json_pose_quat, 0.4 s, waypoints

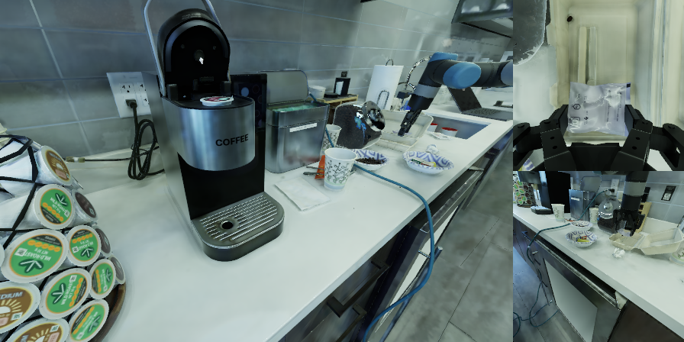R 720 -422 75, 14 2 -99, 14 -99 0, 62. Camera 364 613 353, 72 -50 -48, -57 -82 0
{"arm": {"position": [0.720, -0.422, 0.075], "rotation": [0.006, -0.995, -0.071, -0.069], "gripper": 0.062}}

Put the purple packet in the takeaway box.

{"arm": {"position": [0.723, -0.439, 0.069], "rotation": [0.008, -0.995, -0.076, -0.068], "gripper": 0.043}}
